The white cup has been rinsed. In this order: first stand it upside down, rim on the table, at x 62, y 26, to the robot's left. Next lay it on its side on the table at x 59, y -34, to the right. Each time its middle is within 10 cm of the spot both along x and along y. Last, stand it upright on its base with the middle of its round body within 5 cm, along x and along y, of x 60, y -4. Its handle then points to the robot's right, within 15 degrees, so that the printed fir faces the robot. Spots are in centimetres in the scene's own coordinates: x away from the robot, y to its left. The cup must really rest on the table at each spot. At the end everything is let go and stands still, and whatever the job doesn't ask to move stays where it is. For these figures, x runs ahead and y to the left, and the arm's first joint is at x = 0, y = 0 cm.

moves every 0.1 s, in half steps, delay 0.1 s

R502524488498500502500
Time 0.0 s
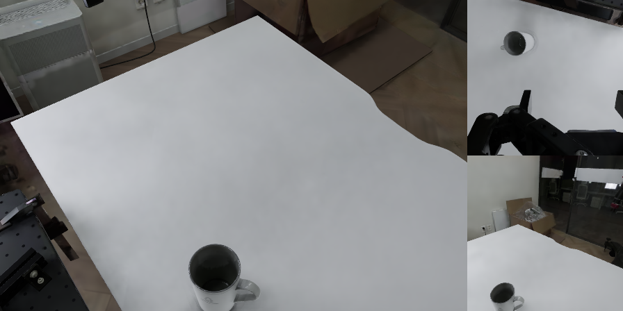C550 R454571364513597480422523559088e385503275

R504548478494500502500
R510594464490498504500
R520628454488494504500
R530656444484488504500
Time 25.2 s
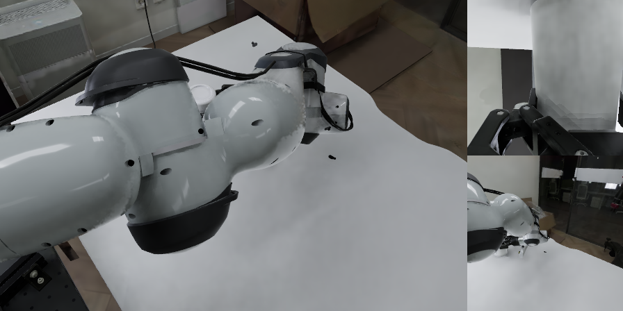C550 R477672431411528536462499407075e481588324

R502508500
R502508498
R502508498
R502508498
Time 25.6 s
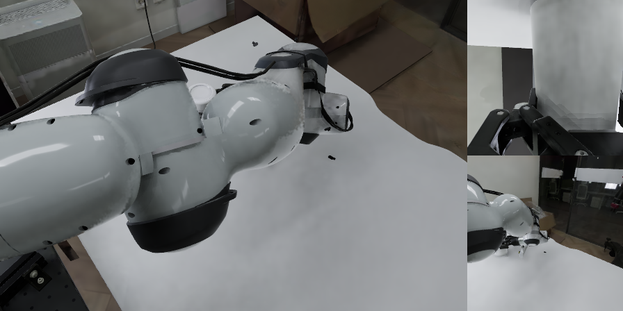C550 R478672431411527536462500407075e481588325

R502508498
R502508498
R502508498
R502508498
R500502500498500500514
R500496502498500500514
R500496502498500500514
R498494504498500500508
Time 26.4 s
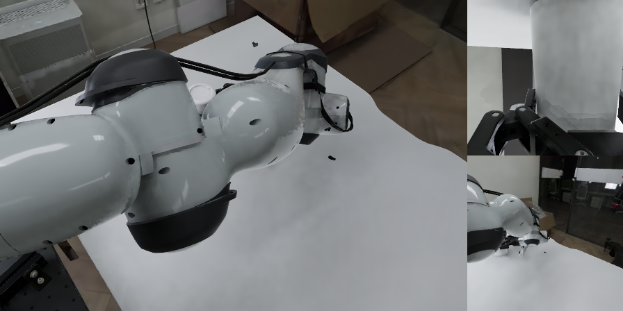C550 R478673431411528536462499407089e481588325

R494490506
R490488506498502500500
R488486504498508500500e508458490
R486484504498514500500e514442478
R486482498496522500500
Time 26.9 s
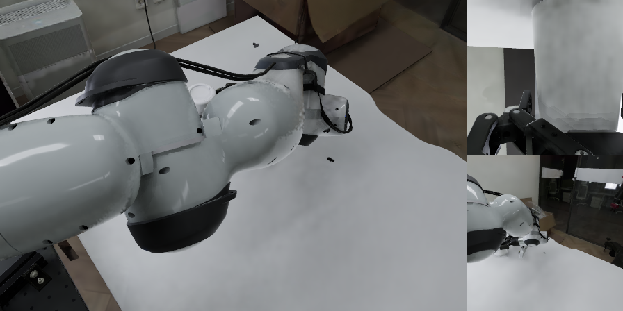C550 R478673433412526539459500409088e481587324

R488478490494528498500
R492474482492534498500
R492474476492540496500
R488474476492542496500
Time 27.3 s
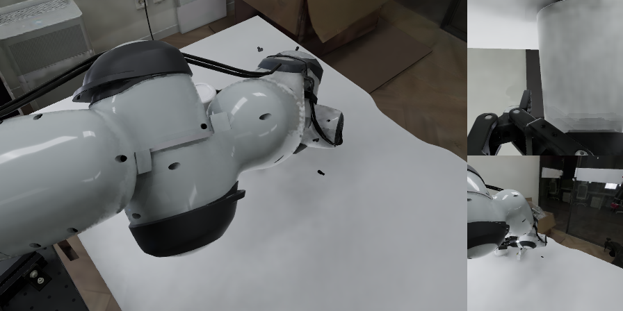C550 R480674434420527554444499417088e484581318

R482472476492544496500
R476472478494542498500
R472472480494542498500
R470474484494542498500
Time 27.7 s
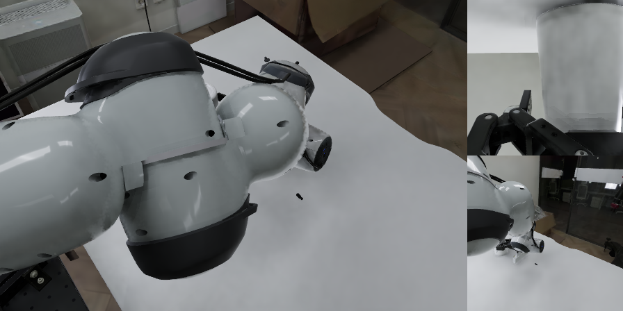C550 R482674434436529571425498434088e486574309

R468474488494542498500
R470474490494540498500
R472472492494538498500
R478470494496534498500
